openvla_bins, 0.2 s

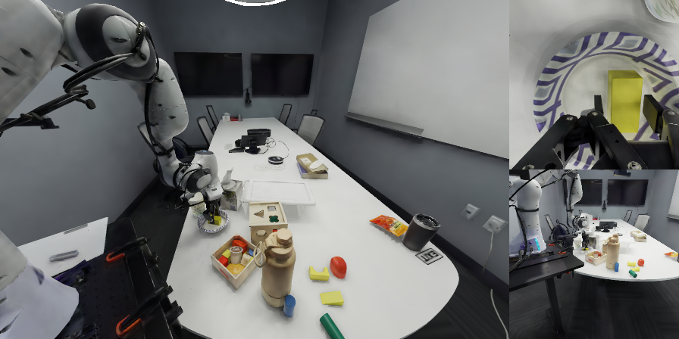R -196 238 782, -1 89 45, 21 -44 87, 47. Camera 597, -1 -89 -45

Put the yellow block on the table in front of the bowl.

128 128 128 128 128 128 136
